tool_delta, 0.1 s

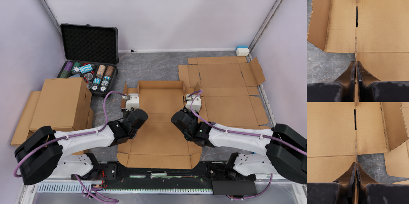R 136 768 361, 7 49 87, 100 0 -8, 1. L -117 770 369, -1 52 86, 100 3 0, 1. Camera 852, -3 87 49, 100 3 0

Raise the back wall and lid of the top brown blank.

R488504496502467497499 L487498495499468501499
